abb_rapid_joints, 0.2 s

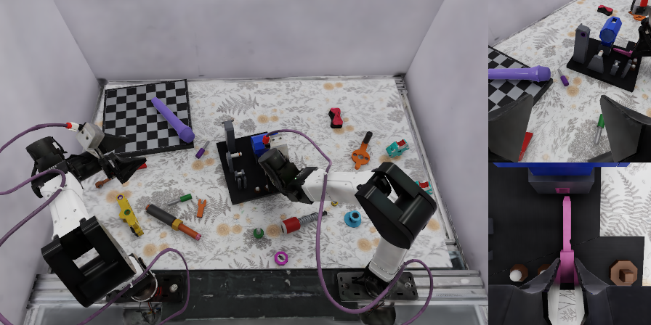R joints 46 100 51 -1 22 24, 314 -51 37, 68 17 -72, 25 -97 1, 14. L joints 37 73 52 -31 83 51, 299 323 236, 65 -76 -9, -76 -65 1, 78. Camera -181 24 963, 51 2 -86, 0 -100 -2
T_ROB_R: MoveAbsJ [45.9,100.5,51.2,-1.0,21.5,23.9], vmax, fine, tool0;
T_ROB_R: g_MoveTo 13.5;
T_ROB_L: MoveAbsJ [36.6,73.4,51.8,-31.1,83.4,51.5], vmax, fine, tool0;
T_ROB_L: g_MoveTo 78.5;

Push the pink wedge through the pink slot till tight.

T_ROB_R: MoveAbsJ [45.9,100.4,51.9,-1.3,21.3,24.2], vmax, fine, tool0;
T_ROB_R: g_MoveTo 0.0;
